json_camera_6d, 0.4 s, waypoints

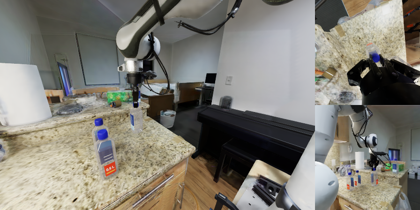R -121 -3 551, -3 95 31, 25 30 -92, 31. Camera 363, 2 -96 -29
{"arm": {"position": [-0.121, -0.003, 0.551], "rotation": [0.968, -0.053, 0.246, 0.250, 0.304, -0.919], "gripper": 0.031}}

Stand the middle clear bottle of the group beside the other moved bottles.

{"arm": {"position": [-0.188, 0.002, 0.530], "rotation": [0.958, 0.097, -0.270, -0.287, 0.274, -0.918], "gripper": 0.000}}
